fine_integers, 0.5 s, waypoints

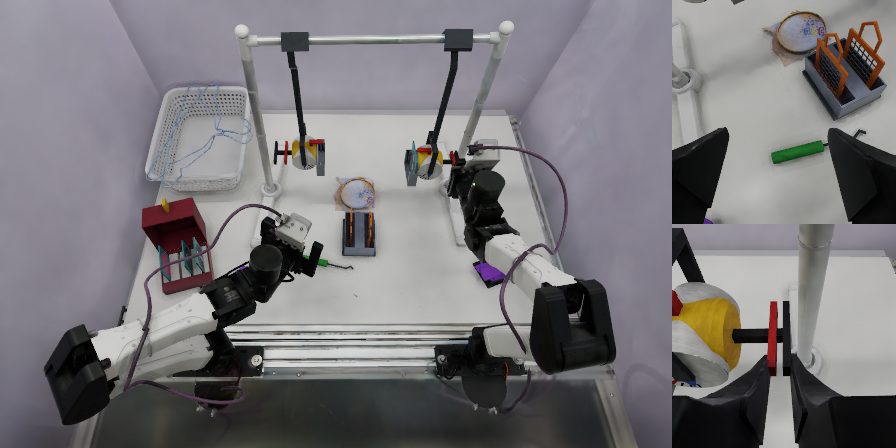R 412 -266 194, 99 0 -17, 0 -100 3, 17. L 239 111 165, 87 -42 -26, -45 -89 -9, 83. Camera -177 35 956, 50 0 -87, 0 -100 0
41176,-26562,19433,23879,246,20111,1677,23854,11073,16521,22543,-6309,17627,8323

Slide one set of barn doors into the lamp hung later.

41190,-26594,19453,23877,230,20111,0,20909,17929,14561,22785,-8211,15258,8373
